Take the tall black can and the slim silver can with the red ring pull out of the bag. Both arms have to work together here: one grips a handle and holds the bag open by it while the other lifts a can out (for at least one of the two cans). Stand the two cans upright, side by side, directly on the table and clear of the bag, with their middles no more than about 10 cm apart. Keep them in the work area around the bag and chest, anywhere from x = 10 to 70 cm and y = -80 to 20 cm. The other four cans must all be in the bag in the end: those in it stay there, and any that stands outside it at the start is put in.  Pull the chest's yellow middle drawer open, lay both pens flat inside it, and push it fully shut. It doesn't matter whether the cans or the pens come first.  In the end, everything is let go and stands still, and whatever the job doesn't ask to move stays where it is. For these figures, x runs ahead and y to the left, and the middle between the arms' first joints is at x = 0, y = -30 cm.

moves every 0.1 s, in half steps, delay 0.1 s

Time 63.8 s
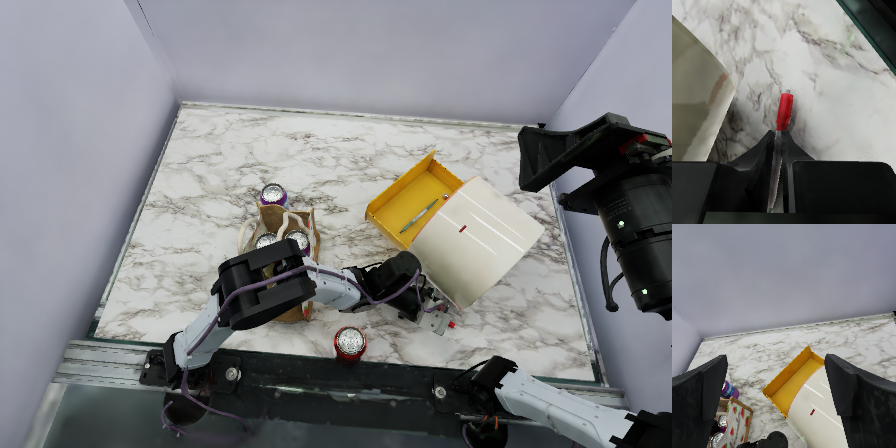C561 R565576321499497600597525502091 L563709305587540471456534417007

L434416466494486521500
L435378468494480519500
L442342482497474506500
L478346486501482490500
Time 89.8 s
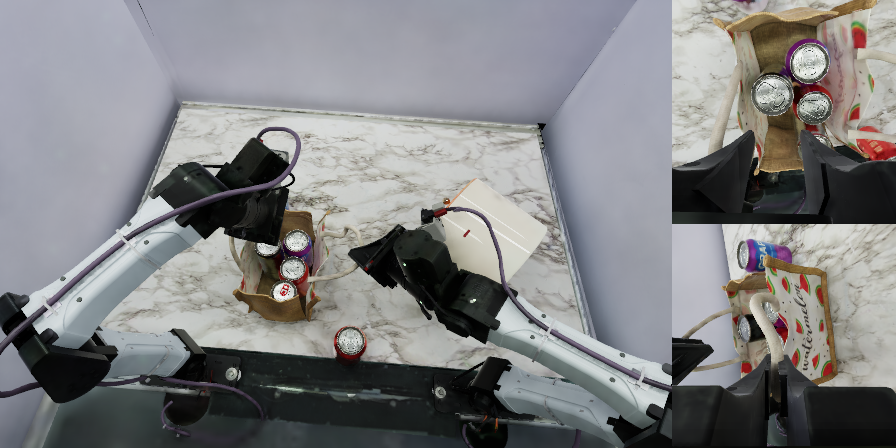C561 R512661325456550575562577484009 L467659333513588546597499475057

R506506501 L462504506501498506520
R506506501 L466502505501498506516
R506506501 L468502505501498506506
R506504501 L466504505
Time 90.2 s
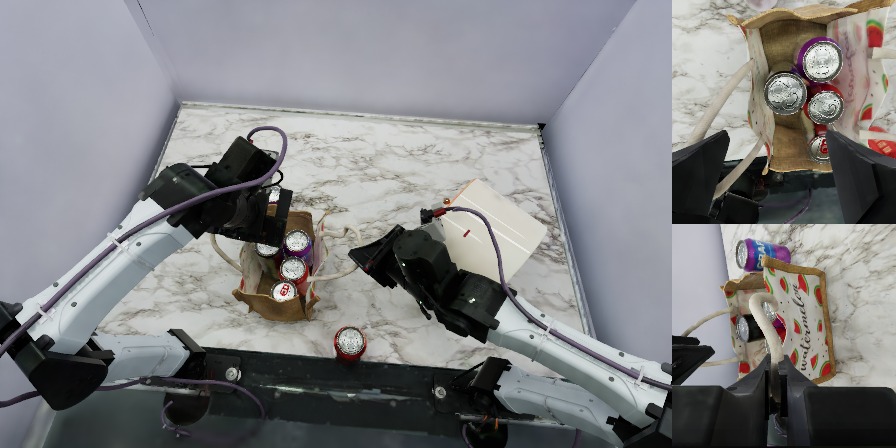C561 R512662325456550575562577484009 L463660334512588545597499476090

R506504501 L466504505
R506504501 L472502505
R506504501 L478500504
R504502502 L484500504
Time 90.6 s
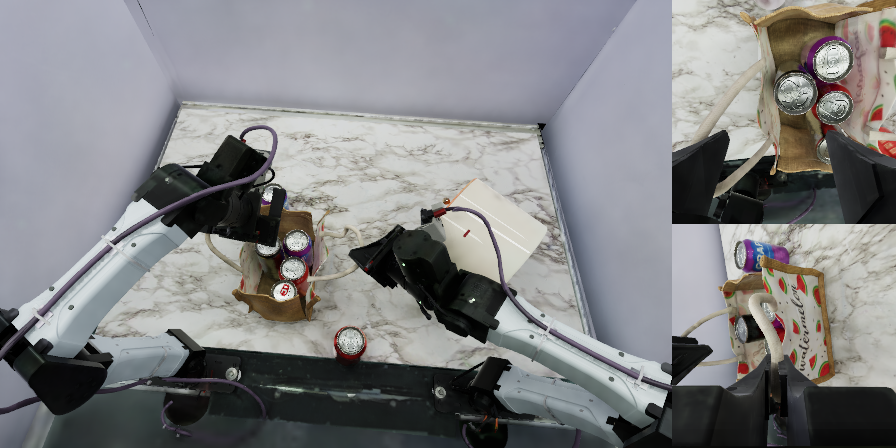C561 R512662325457551575563576484009 L461660334511588545597500477090

R504502500 L486500501
L486500503
L486500503
L486500501
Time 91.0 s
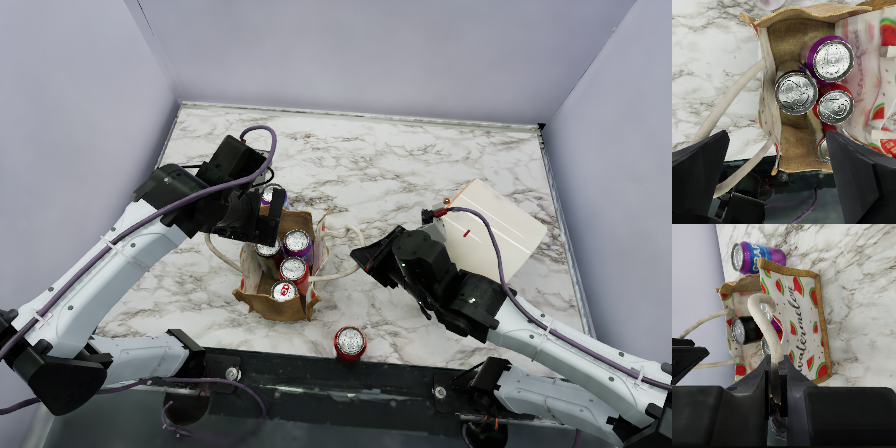C561 R513663325458551575564575484009 L460660334511588545597500476090

L488500501
L492500499
L492500499
L494502499
